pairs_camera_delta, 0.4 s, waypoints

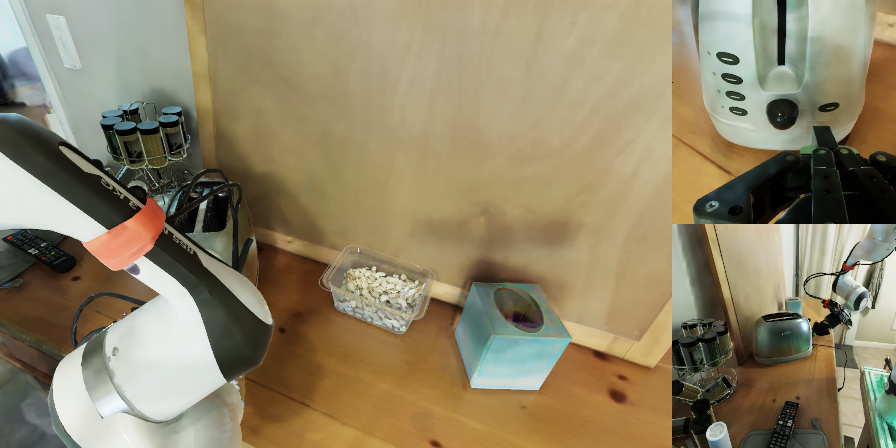R -187 167 602, -20 -14 97, 98 -5 19, 0. Camera 549, 5 -81 -59

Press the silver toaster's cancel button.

position x=+5 y=-9 z=+0 rotation rx=+0.0 ry=+1.6 rz=+0.1
